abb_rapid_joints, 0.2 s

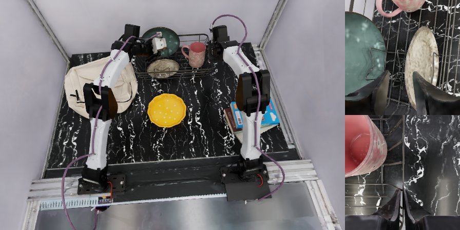R joints 7 127 110 -31 5 5, 567 -246 120, 68 0 -73, 0 -100 1, 5. L joints -19 141 138 -38 39 58, 570 27 175, 35 -79 -51, -90 -12 -43, 33. Camera -188 -5 932, 48 -1 -88, -7 -100 -2
T_ROB_R: MoveAbsJ [6.9,127.0,110.3,-30.7,5.0,5.0], vmax, fine, tool0;
T_ROB_R: g_MoveTo 4.8;
T_ROB_L: MoveAbsJ [-18.9,141.0,137.7,-38.1,39.2,58.4], vmax, fine, tool0;
T_ROB_L: g_MoveTo 33.4;

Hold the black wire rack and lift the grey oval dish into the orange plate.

T_ROB_R: g_MoveTo 0.0;
T_ROB_L: MoveAbsJ [-18.0,145.3,139.9,-38.8,39.2,55.3], vmax, fine, tool0;
T_ROB_L: g_MoveTo 33.7;
